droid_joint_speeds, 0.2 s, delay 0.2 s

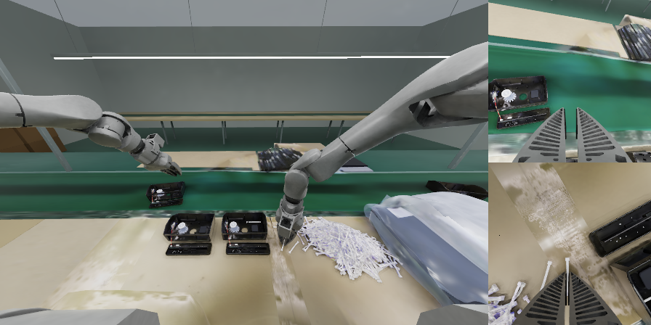R joints 50 -31 -150 -118 14 -6 41, 259 -148 14, 0 0 -100, 49 87 0, 3. L joints -77 72 155 -101 -128 38 18, 477 355 227, 57 -16 -81, -3 -98 17, 19. Base. Camera -121 25 595, 89 0 -46, -1 -100 0

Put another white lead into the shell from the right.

[0.25, -0.08, 0.04, -0.10, 0.18, 0.05, 0.19, 1.00, 0.00, 0.00, 0.00, 0.00, 0.00, 0.00, 0.00, 0.83, 0.000, 0.000, 0.00]
